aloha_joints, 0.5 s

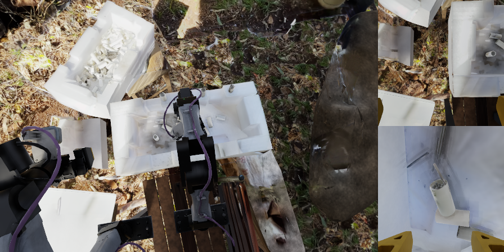R joints -1 125 84 -60 15 -102, 347 -202 67, -20 -25 -95, 95 17 -25, 46. L joints 12 77 98 -84 6 11, 275 194 385, 47 0 -88, 0 -100 0, 93. Camera 167 -130 973, 23 -3 -97, -16 -99 0
[0.216, 1.346, 1.718, -1.461, 0.099, 0.191, 1.00, -0.024, 2.176, 1.459, -1.054, 0.260, -1.777, 0.49]

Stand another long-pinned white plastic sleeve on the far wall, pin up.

[0.216, 1.346, 1.718, -1.461, 0.099, 0.191, 1.00, -0.024, 2.199, 1.392, -0.965, 0.261, -1.786, 0.40]
